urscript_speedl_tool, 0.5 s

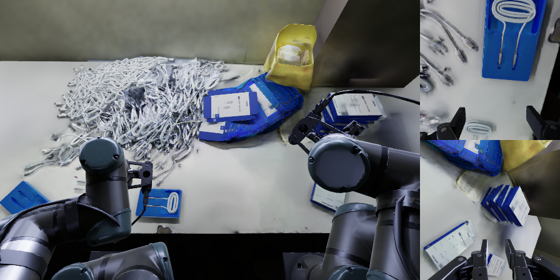R 335 497 249, 51 71 49, 50 -71 50, 30. L -266 679 165, -17 99 0, 7 1 -100, 88. Camera 757, 0 89 46, 100 0 0

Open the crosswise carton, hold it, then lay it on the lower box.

speedl(in_tool([0.000, 0.000, 0.000, 0.00, 0.00, 0.00]), a=5) # right
rq_move(168) # right
speedl(in_tool([0.007, 0.020, 0.017, -0.03, -0.05, 0.12]), a=5) # left
rq_move(0) # left
